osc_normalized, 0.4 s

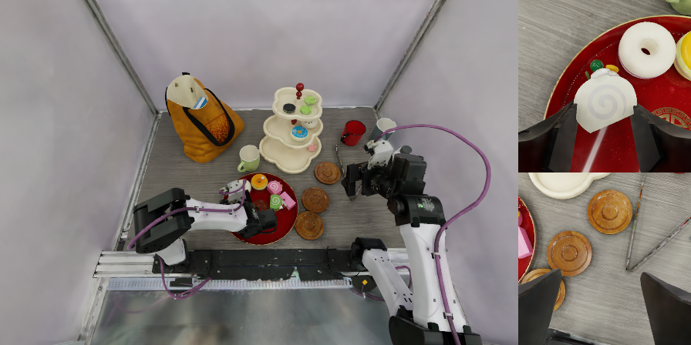R 217 -283 220, 77 20 -61, 25 -97 0, 82. L 201 120 56, 80 34 -50, 40 -91 2, 53. Camera -116 16 854, 50 2 -87, -1 -100 -2

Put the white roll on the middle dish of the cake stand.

[0.000, 0.000, 0.000, 0.000, 0.000, 0.000, -0.92, 0.017, -0.020, 0.148, -0.004, 0.000, 0.002, 0.02]
